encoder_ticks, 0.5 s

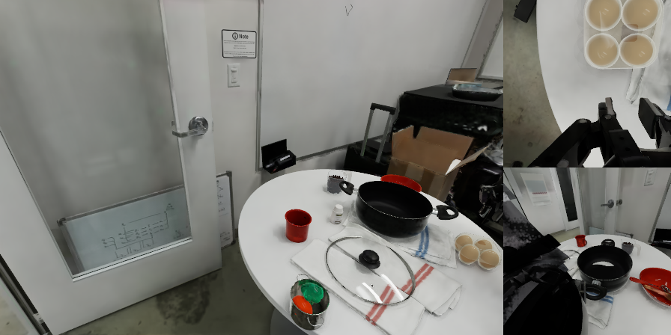R joints -54 41 12 -138 -22 180 35, 384 -257 131, 11 8 -99, 85 51 14, 27. Camera 329 717 612, 72 -52 -46, -58 -81 1
1434,2513,2181,479,1797,4097,2444,27

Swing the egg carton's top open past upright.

1511,2695,2124,598,1800,4184,2455,27
